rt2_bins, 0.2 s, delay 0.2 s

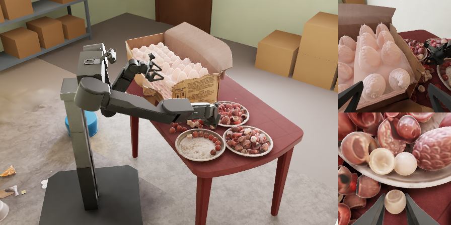R 635 25 17, 26 30 -92, 82 -57 5, 29. L 360 240 264, 93 1 -37, 0 -100 -1, 99. Camera 172 -1542 1217, 11 82 -56, 99 -13 0

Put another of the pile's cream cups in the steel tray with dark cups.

0 130 129 134 129 128 128 194 128 128 128 128 128 128 2
